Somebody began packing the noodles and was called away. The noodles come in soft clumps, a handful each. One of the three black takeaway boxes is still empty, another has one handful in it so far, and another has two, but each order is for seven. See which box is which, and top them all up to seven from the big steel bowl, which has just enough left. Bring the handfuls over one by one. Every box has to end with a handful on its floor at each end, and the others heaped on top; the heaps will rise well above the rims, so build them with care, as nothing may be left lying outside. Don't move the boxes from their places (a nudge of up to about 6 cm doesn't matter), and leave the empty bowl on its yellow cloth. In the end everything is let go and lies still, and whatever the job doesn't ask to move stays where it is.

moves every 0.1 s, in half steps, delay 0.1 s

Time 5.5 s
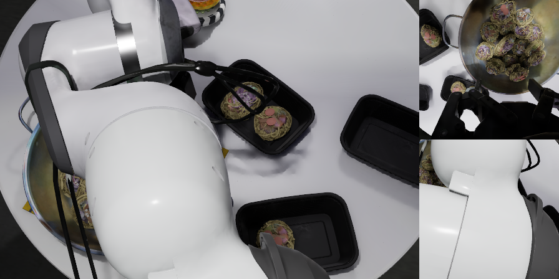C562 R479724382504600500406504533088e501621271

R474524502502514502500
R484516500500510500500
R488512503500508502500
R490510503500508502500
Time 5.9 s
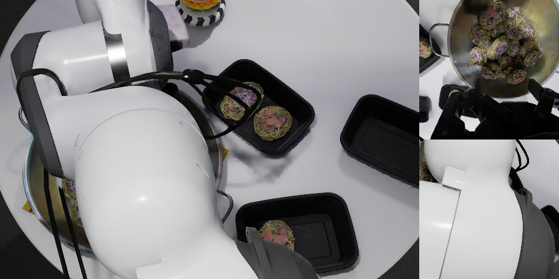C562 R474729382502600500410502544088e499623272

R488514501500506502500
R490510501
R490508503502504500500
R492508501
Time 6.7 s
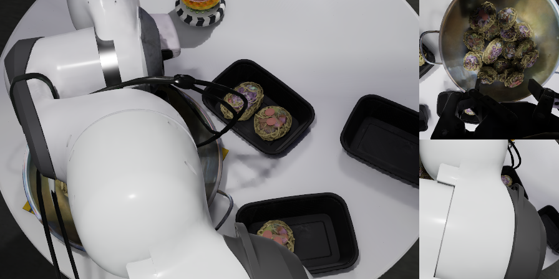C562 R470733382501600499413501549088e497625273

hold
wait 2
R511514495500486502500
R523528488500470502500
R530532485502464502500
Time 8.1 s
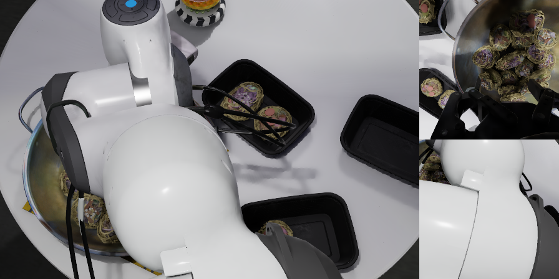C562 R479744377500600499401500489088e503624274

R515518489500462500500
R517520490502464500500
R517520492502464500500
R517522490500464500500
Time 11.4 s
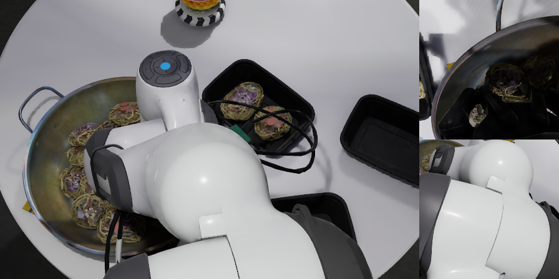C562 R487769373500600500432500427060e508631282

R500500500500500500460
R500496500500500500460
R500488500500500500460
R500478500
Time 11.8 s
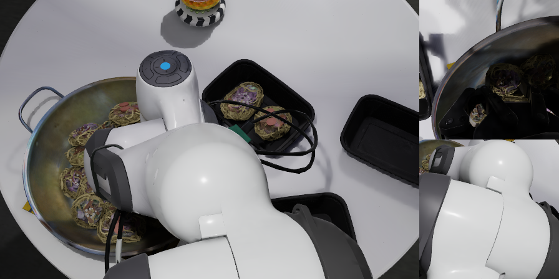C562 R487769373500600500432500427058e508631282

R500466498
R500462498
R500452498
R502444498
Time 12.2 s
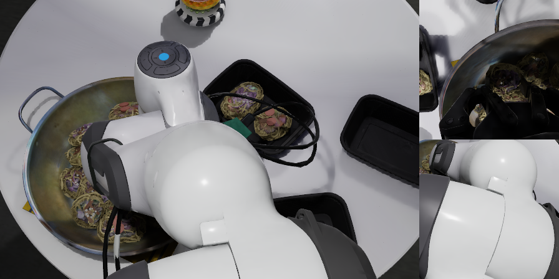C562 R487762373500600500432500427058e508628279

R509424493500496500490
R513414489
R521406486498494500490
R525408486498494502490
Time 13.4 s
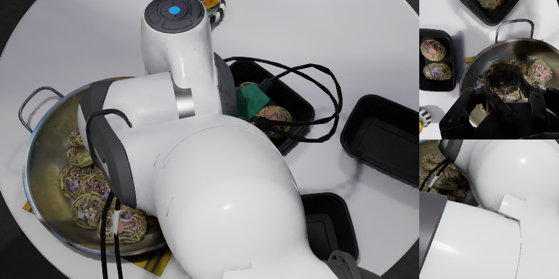C562 R492738370500600500435500424058e512616267

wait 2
R527504491
R554510479500498500490
R559510475
R551508475
R549508474500496500490
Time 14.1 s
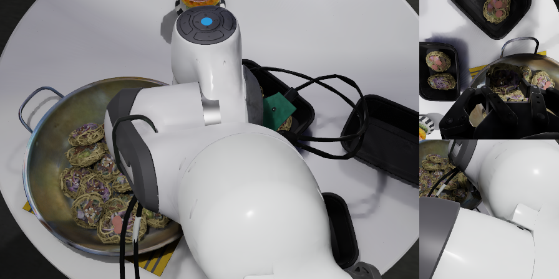C562 R501740367500600499435500424058e514615265

R567512472
R571512473502496500490
R561510472
R555510471
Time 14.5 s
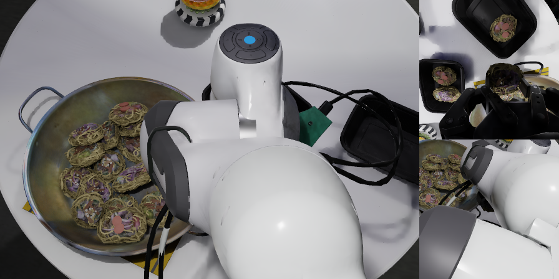C562 R514742362500600499437500422058e518613262

R561510472500496500490
R563512474
R550508479
R550508477502496500490
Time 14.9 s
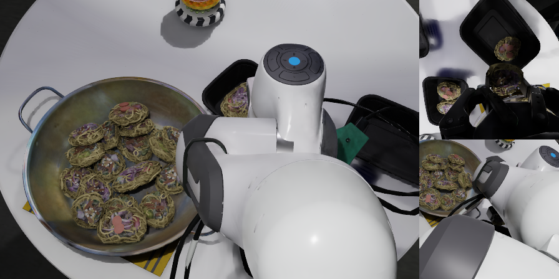C562 R527744356500600499439499421058e521611260

R555510475
R544508480
R538514483500498500490
R536520483
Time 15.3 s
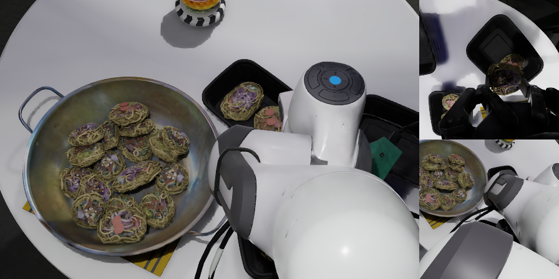C562 R537746352500600499440500420058e524611259

R546536478500498500490
R544544484
R521546492502496500490
R515546495
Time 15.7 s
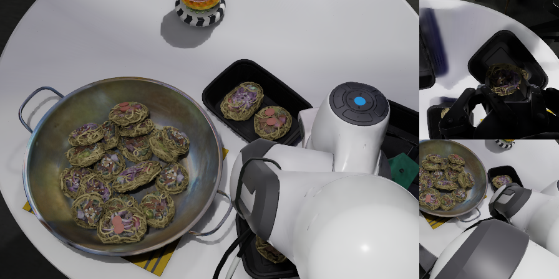C562 R545754348500600499442499419058e526613261

R511544495
R506542497
R500538500
R500534502
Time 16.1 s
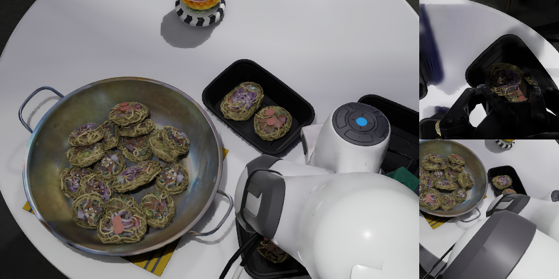C562 R547763347500600500442500418058e528616266

R500522504
R500516504
R500514502
R500518500
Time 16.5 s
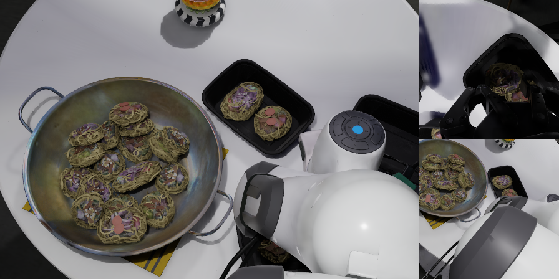C562 R547767347500600500442500418058e529619269

R500516500
R500512502
R500510502
R500514502
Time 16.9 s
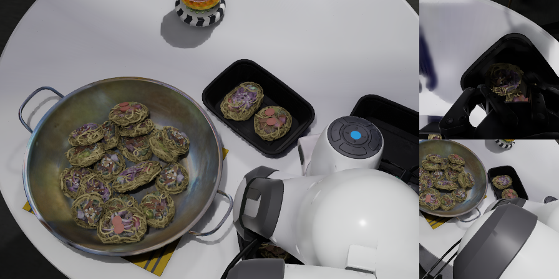C562 R547770347500600500442500418058e529620271

R500514502
R500508502
hold
hold
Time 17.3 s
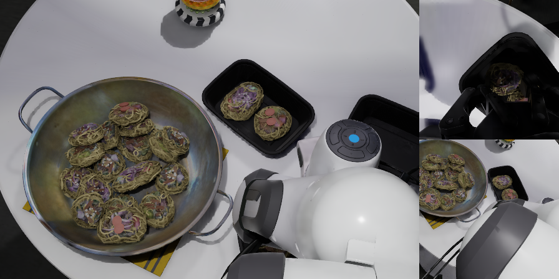C562 R547773347500600500442500418058e529622272

hold
hold
R500500500500500500514
R500498500500500500513
R500498500500500500513
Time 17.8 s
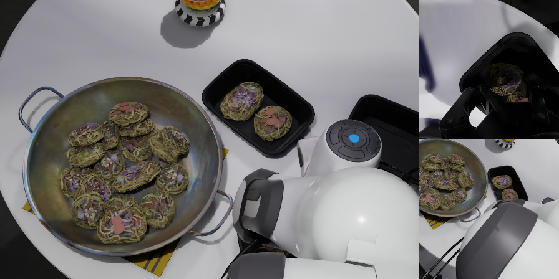C562 R547772348500600500442500418061e529622272

R500498500500500500506
R500482498
R500464498
R500434498
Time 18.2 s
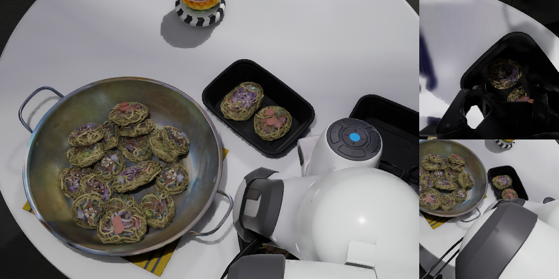C562 R547770348500600500442500418071e529620271

R500420496498502500500
R494420501498518500500
R487426507498532500500
R474446518498536500500
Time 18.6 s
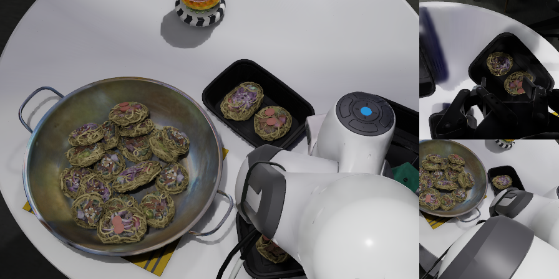C562 R547756348499600500438500422071e527614262

R469456525496538500500
R467474529496538500500
R467482531498536500500
R467492531498536500500
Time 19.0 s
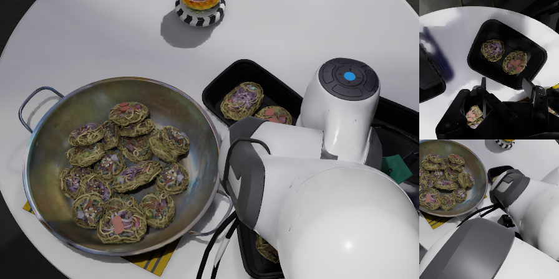C562 R540746353499600499419498442071e524611259

R467494529498536500500
R467492529496536500500
R469492529498538500500
R471494529498538500500
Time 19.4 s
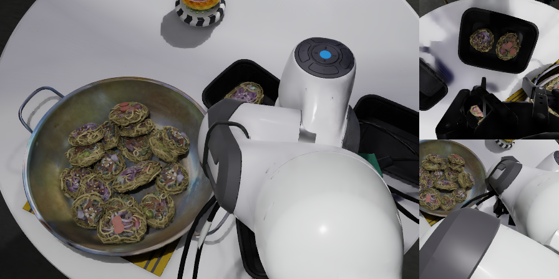C562 R532744359498600498405497469071e521613263

R471496527498536500500
R469496527496536500500
R469492529496538500500
R469492527496538500500
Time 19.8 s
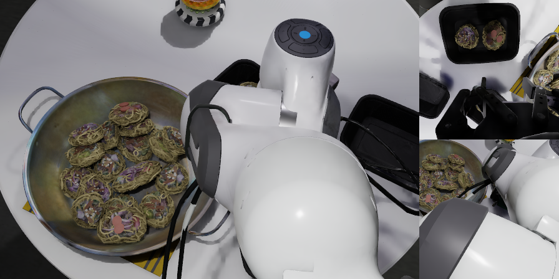C562 R525743365496600497400496497071e518615266

R471494527496536500500
R471494527496536500500
R471494529496536500500
R469494527496536498500
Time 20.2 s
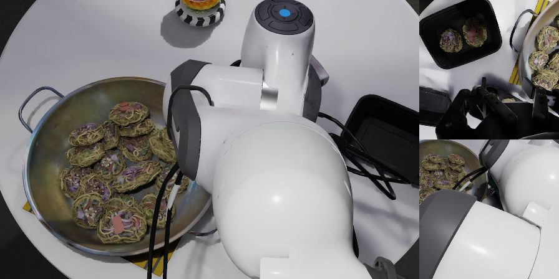C562 R519742371495600496403496524071e515618269

R469494527496538498500
R467494529496538498500
R469492531496536500500
R467492533496536500500
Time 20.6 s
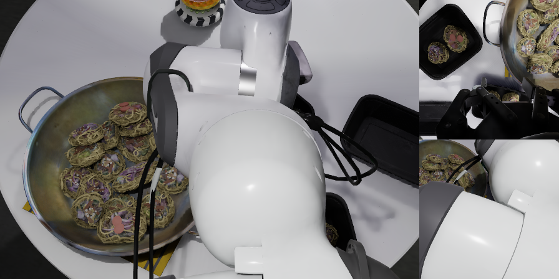C562 R512740376494600495413497550071e512621272

R465492533496536498500
R465492533496534498500
R467492531496530498500
R473492528498526498500
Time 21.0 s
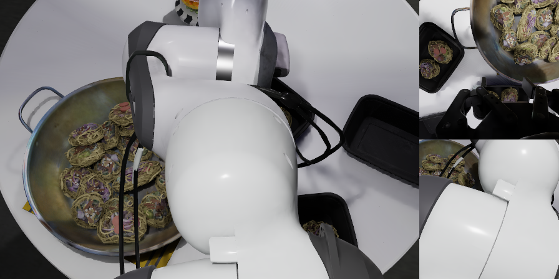C562 R504739383493600495429499570071e509625276

R476494524498522498500
R483498514498512500500
R489498513498510500500
R493498513498510498500
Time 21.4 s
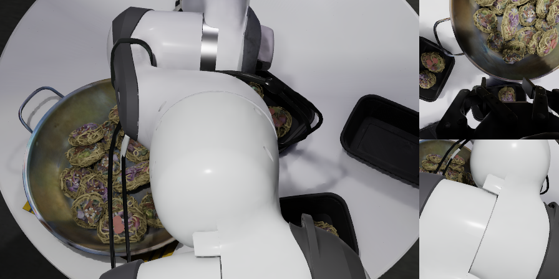C562 R499738387493600495439500579071e506628279

R487496513498508498500
R489498509498506498500
R495498510500506498500
R495498510500506498500
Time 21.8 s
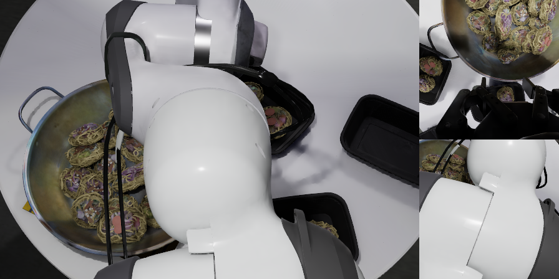C562 R497737389493600494443501582071e505630280

R489498511498506500500
R489498509498506500500
R495498508
hold
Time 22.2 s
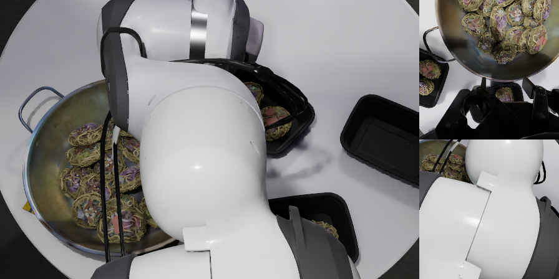C562 R495737391492600494446501584071e505631281

hold
hold
R494526503493502505517
R487554507489502515517
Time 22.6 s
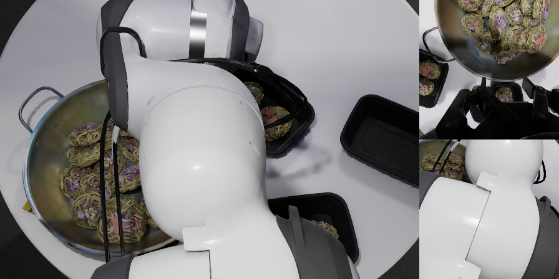C562 R495737391492599493446501584072e505633282

R485568513486500523515
R487560513486500523505
R481542506486500521500
R482542504488500519500
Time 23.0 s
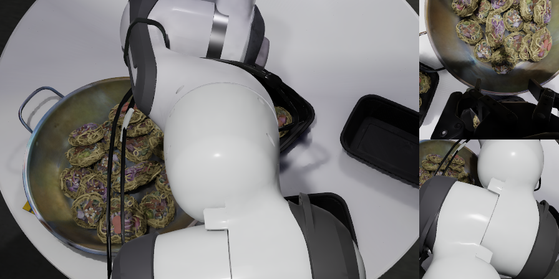C562 R492750392478596484447502585088e509643290

R486544501491500513500
R488540499495500510500
R484532496
R486530495
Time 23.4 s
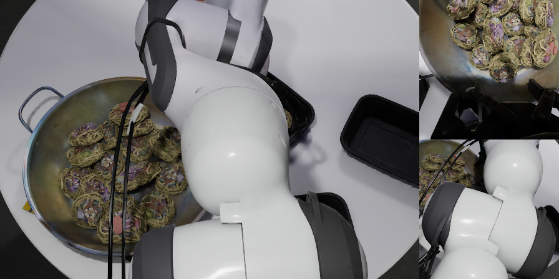C562 R490758392470593478447503585088e511652294

R494522497
R494518497
R494514497
R494518497
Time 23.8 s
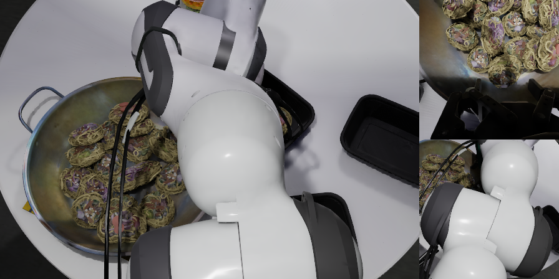C562 R487763390469593478447502585088e510653295

R496514498
R496510500
R496510498
R496514498
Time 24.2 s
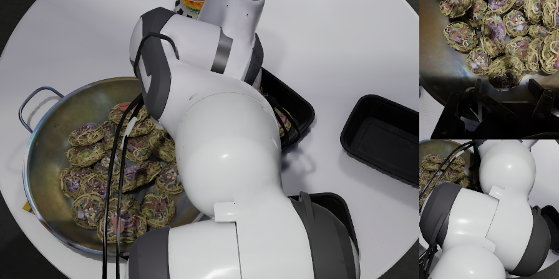C562 R486765390469593478447502585088e510654295

R496516498
R498508500
hold
hold
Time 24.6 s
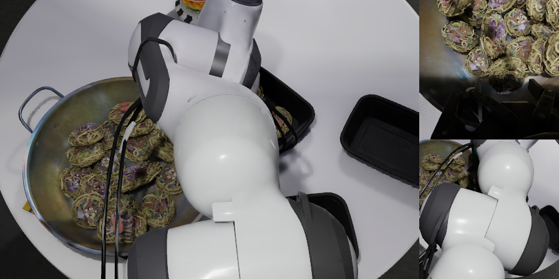C562 R486767389469593478447502585088e510654295

hold
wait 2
R500500500500500500460
R500500500500500500460
R500500500500500500460
